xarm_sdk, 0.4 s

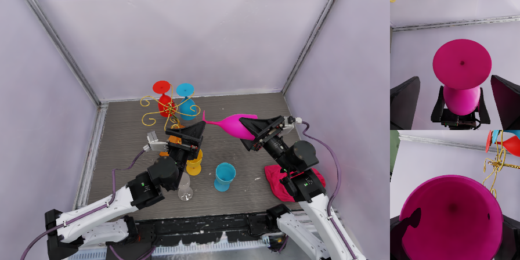R 248 -143 433, 84 52 11, 14 0 -99, 79. L 240 -4 426, 94 -35 2, -4 -5 100, 88. Camera -96 26 979, 53 -3 -85, -7 -100 -1
right.set_servo_cartesian([248.0, -143.4, 432.6, -83.4, -4.3, -58.7])
right.set_gripper_position(757)
left.set_servo_cartesian([240.0, -4.2, 426.1, 88.9, -3.5, 69.7])
left.set_gripper_position(842)

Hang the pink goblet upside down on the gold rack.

right.set_gripper_position(576)
left.set_servo_cartesian([268.3, -16.3, 444.7, 87.4, -1.3, 68.7])
